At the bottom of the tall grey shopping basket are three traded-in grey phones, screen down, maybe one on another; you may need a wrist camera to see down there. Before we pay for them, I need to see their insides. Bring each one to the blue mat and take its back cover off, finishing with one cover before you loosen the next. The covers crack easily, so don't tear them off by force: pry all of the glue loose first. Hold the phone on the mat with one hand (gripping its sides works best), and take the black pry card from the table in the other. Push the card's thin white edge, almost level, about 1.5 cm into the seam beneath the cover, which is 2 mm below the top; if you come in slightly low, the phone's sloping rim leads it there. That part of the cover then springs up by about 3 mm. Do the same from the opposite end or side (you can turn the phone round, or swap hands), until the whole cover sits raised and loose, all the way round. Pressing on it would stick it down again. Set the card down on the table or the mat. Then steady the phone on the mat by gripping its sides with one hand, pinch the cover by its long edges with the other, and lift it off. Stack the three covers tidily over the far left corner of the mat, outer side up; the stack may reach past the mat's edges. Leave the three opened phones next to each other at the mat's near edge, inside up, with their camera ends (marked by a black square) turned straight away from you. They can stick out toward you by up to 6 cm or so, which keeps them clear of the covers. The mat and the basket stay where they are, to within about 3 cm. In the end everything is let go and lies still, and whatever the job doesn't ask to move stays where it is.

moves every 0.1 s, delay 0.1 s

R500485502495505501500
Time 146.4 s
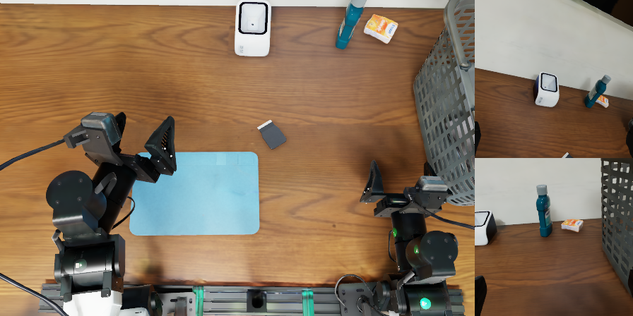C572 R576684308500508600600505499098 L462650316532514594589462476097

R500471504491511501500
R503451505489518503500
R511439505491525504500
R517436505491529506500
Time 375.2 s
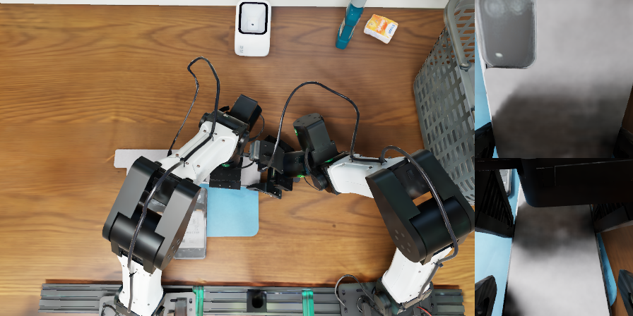C572 R505725314418558505508502600084 L493729316498600500507500600075

R501501501501500499489 L501503500
R501501501501500500492 L501503500
R501501501501501500492 L501503500
R501501500500501499492 L501503500
L501503500
L501503500
L501503500
L501503500
L501503500
L501503500
L501503500
L501503500
L501503500
L501503500
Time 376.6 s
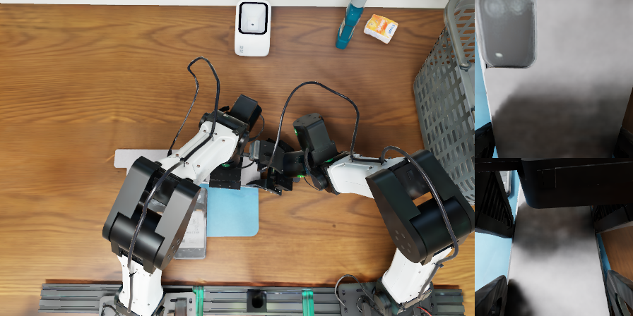C572 R505725314419558505508502600068 L493729316498600500507500600075

R500496501501500501490 L501503500
R499491502503500502490 L501503500
R498486504504500502490 L501503500
R498483505504500503490 L501503500
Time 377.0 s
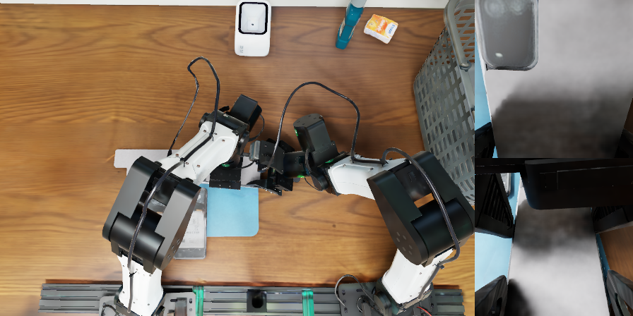C572 R505725315419558507509500600068 L493729316498600500507500600075

R499483503504499503490 L501503500
R501482504504499503490 L501503500
R515485502502499503490 L501503500
R527488499500499502490 L501503500
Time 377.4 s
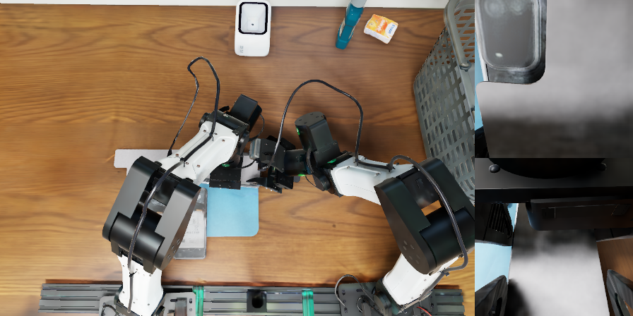C572 R505721315418557509509497600068 L493729316498600501507500600075

R537491496499498502490 L501503500
R539491496499497502490 L501503500
R539490497500497503490 L501503500
R538489497502496503490 L501503500
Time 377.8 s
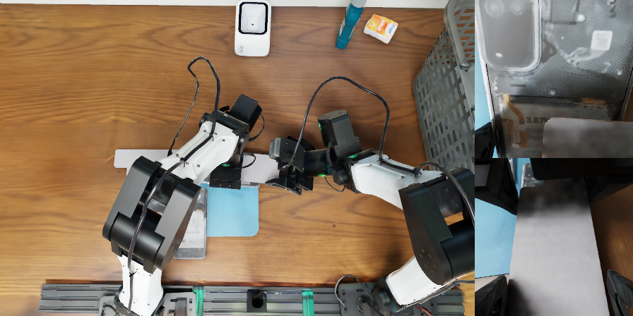C572 R515720314420560508511502599068 L493729316498600501507499600075

R537484500503498504490 L501503500
R536479503504499504490 L501503500
R521479506506498506490 L501503500
R517472513508501506490 L501503500
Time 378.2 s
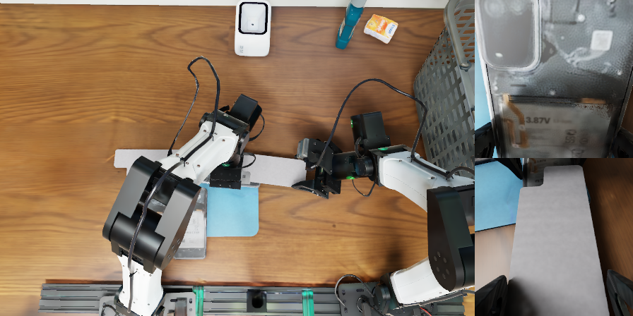C572 R531719312423563506515508599068 L493729316498600501507499600075

R519466516507504507490 L501503500
R522463517506507506490 L501503500
R524461519506508506490 L503490503502500498490
R526461518505509506490 L505478507506500496490
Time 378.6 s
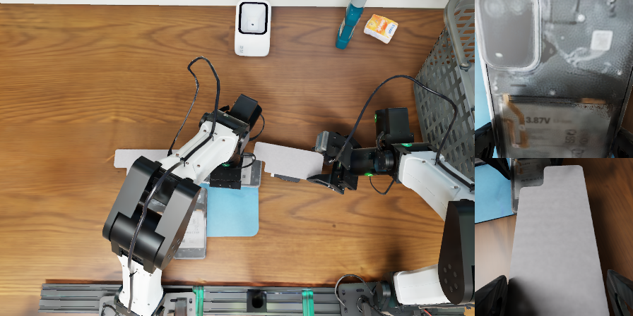C572 R539713314423563514521505598068 L493729316498600501507499600075

R518469515505506506490 L507465509509502493490
R506477512505502506490 L508453511513504492490
R498485506503498506490 L508453505512512492490
R497487505503498506490 L506459498510519494490
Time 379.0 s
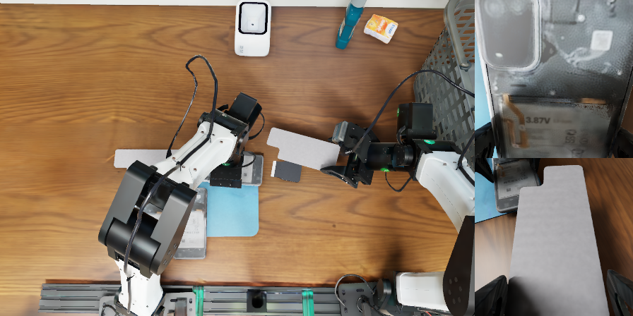C572 R546707318425562522530503595068 L494726316501600503507497600075

R497487506503498506490 L504473489505525496490
R497487506503498506490 L503481485503528498490
R498489505503499505490 L503482484503529498490
R498494502501499504490 L504480485504530498490
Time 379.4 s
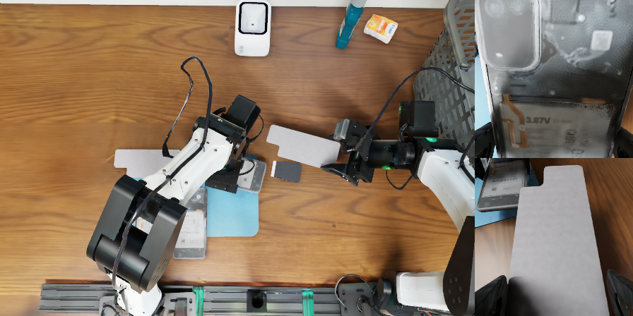C572 R546704319423560522529502596068 L494722313505600504528495596075

R499498500 L504479485504530498490
L503480486504530498490
L503481485504530498490
R500503500 L502482485504530498490
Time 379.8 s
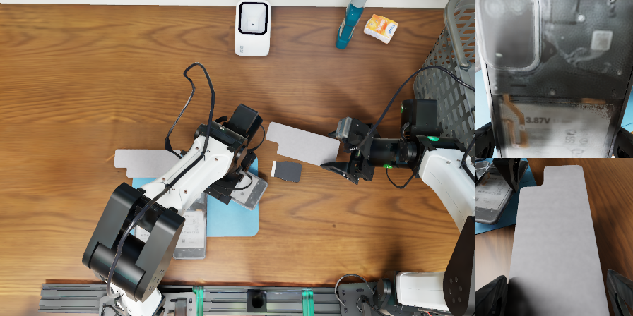C572 R545702319421557522528501596068 L495721307505600500552497585075

R500503500 L503482485504530498490
R500503500 L502482485504530499490
R500503500 L503483485505530499490
L502483486505530499490
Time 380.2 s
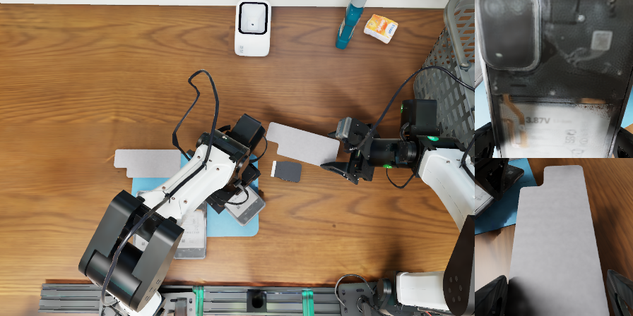C572 R545703319421557522528502596068 L495721300504600497573500568075

L501484486505530499490
L501484487505529499490
L501485486505529499490
L500485487505529499490
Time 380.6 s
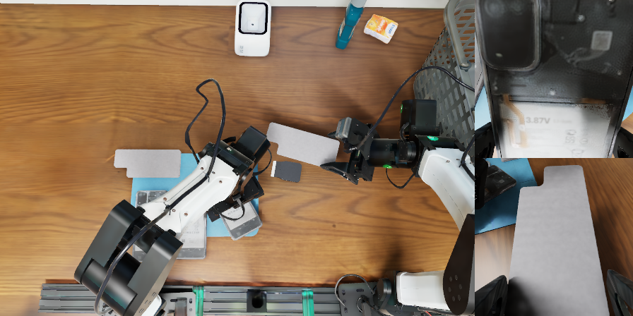C572 R545703319421557522528502596068 L496721294502600495589501546075

L499486487506529500490
L499487487506529500490
L499491489507528500490
L499496492507525500490
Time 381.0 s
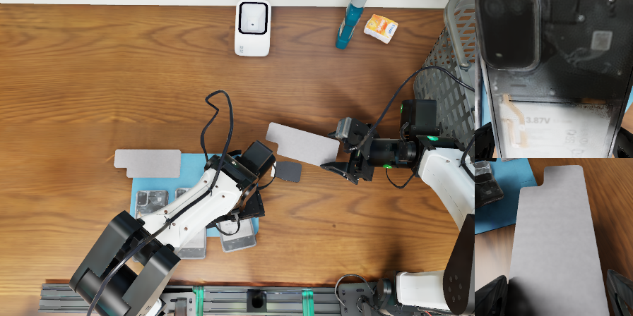C572 R545703319421557522528502596068 L496722287500600493598501520075

L498502498507518499490
L500503504507512498490
L500499507507508499490
L500499507506505499490
